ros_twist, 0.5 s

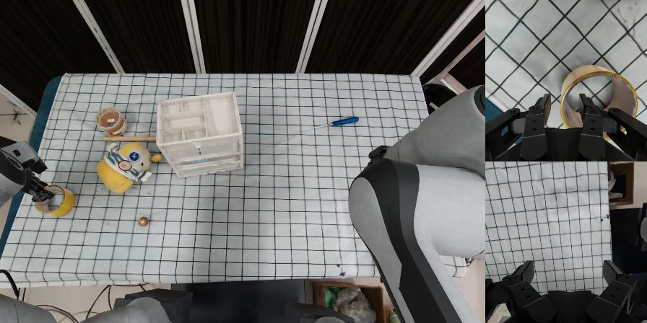R 331 -243 312, 0 0 -100, -100 1 0, 85. L 331 613 51, 0 0 -100, -65 -76 0, 35. Camera 158 3 870, 37 3 -93, 10 -100 1

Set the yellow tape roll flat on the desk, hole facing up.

right_twist: {linear: {x: 0.000, y: 0.000, z: 0.000}, angular: {x: 0.00, y: 0.00, z: 0.00}}
right_gripper: {position: 0.085}
left_twist: {linear: {x: 0.000, y: 0.000, z: 0.000}, angular: {x: 0.00, y: 0.00, z: 0.00}}
left_gripper: {position: 0.000}
